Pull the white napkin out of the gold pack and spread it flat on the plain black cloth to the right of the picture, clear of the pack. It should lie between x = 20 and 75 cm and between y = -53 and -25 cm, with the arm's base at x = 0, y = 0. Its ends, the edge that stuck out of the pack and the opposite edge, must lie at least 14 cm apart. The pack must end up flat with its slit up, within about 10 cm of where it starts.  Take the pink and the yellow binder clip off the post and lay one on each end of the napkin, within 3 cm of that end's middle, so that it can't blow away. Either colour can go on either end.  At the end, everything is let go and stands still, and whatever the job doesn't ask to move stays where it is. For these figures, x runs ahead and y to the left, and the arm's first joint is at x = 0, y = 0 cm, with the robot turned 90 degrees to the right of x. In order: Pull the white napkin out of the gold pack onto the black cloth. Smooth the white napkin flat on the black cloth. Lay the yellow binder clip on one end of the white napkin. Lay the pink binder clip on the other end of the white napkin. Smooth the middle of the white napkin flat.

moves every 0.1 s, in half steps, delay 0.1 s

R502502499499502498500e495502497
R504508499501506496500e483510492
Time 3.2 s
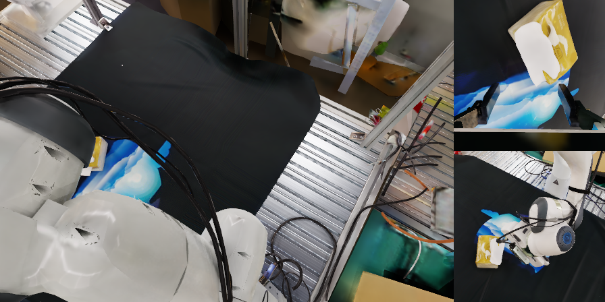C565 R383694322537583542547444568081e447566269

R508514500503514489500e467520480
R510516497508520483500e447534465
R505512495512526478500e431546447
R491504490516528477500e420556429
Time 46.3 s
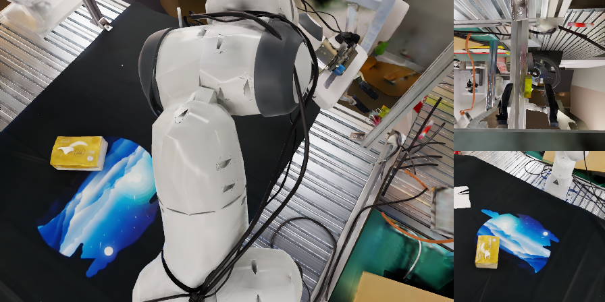C565 R592676361574537444561500579041e497579315

R538508471
R526506480
R513504488500492500500
R506504492500492500500
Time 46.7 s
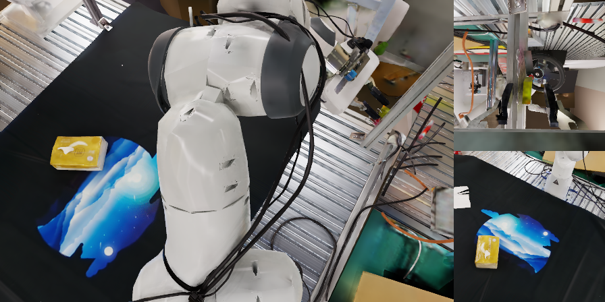C565 R597677358572538442563500578041e499579315

R504502493500492500500
R504502493500492500500
R505502495500492500460
R504502493500494500460
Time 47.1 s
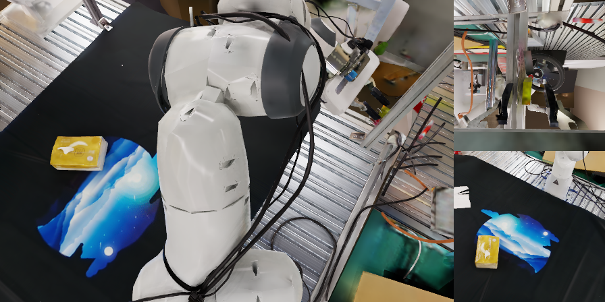C565 R598677358573537443562500579034e499579315

R502500491500496500473
R506498498502496499488
R506498498502498501488
R506498498502498501488
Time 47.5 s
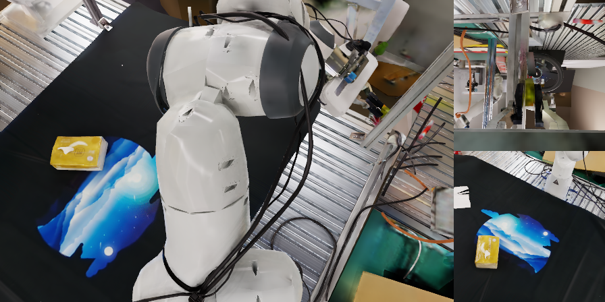C565 R597678357574537443560501580012e499579314

R493496506
R479496514
R466490520
R455484525
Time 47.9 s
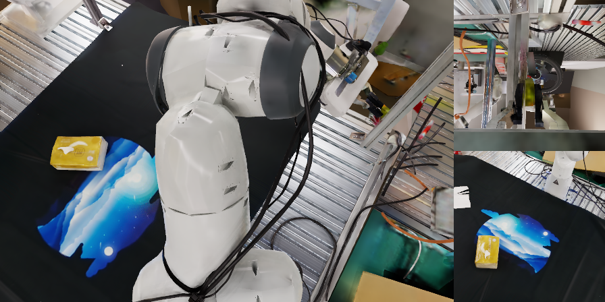C565 R597678357574538444560501580012e499578314

R436466524509506504490
R420448520519512509490
R404420506532522516490
R393398490540528524490
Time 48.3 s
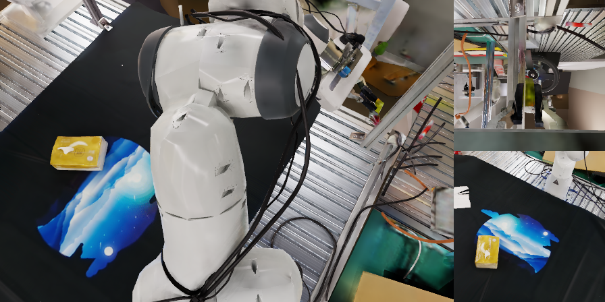C565 R592675361574541447559498581012e497575311

R383384477544532529490
R377378468546532531490
R400414468532524524490
R424452473519516515490
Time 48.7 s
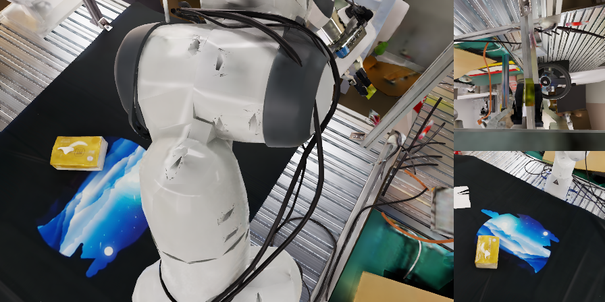C565 R581658361563560450568489572012e497564298

R446488478507512510490
R460510484500512506490
R467514493497510505490
R468510498499510502490
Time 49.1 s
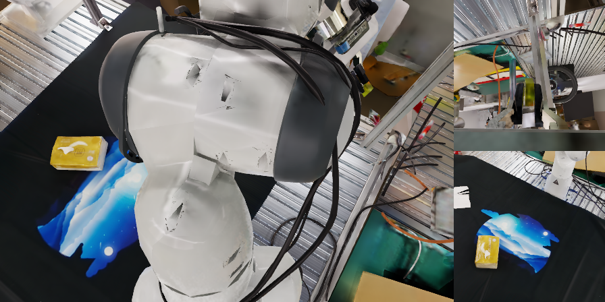C565 R577654358558565452571488569012e498558289

R476504503499508502490
R487500504
R497496505
R504494505
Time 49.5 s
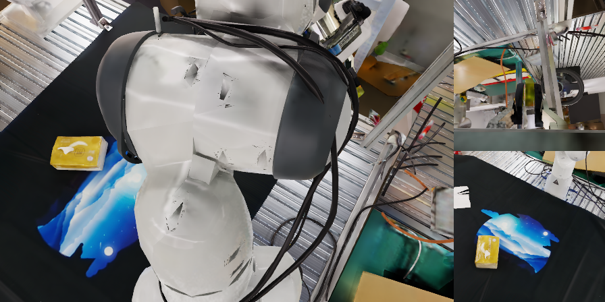C565 R572655357556566450573489567012e497559289

R506494507
R506496507
R505498503
R504500501
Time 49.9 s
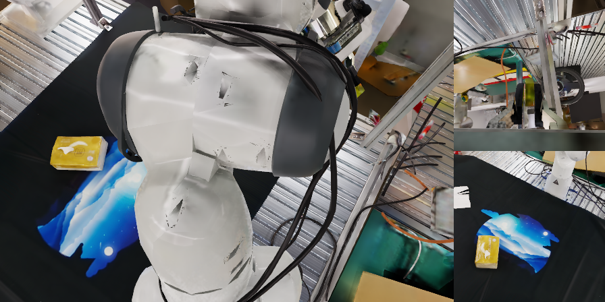C565 R573654358556566449574489567012e497559290

hold
hold
hold
hold
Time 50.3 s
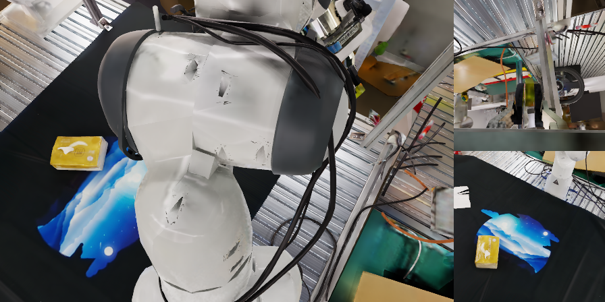C565 R573654358556566449574489566012e497559290

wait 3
R491508507503498503490e500500500
R465532522509498510490e495502504
R424568546519496517490e490504507
R377604572532496526490e483506513
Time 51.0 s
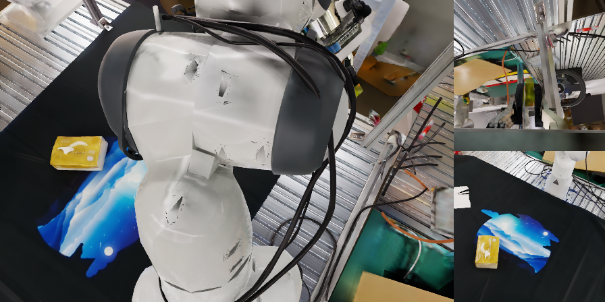C565 R571656360553569451575489566011e497559291

R328632590541498534490e476508517
R292646596551506540490e469510517
R267646596556516543490e466510518
R259634590560524543490e463510515
